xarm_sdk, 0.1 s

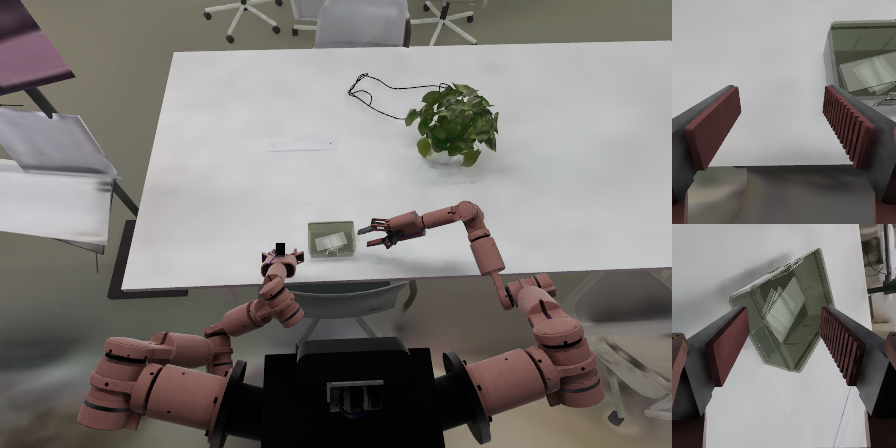R 481 -99 98, 7 82 -57, 36 51 78, 50. L 422 157 135, 64 0 -76, -1 -100 -1, 58. Camera -112 32 1236, 49 -3 -87, -5 -100 1
right.set_servo_cartesian([481.4, -99.5, 98.1, 126.5, -14.9, 164.0])
right.set_gripper_position(525)
left.set_servo_cartesian([422.1, 156.5, 134.9, -179.4, -40.1, -0.9])
left.set_gripper_position(607)

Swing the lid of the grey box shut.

right.set_servo_cartesian([478.3, -124.4, 117.1, 126.4, -14.5, 164.1])
right.set_gripper_position(627)
left.set_servo_cartesian([422.1, 156.5, 135.0, -179.3, -40.1, -0.9])
left.set_gripper_position(630)
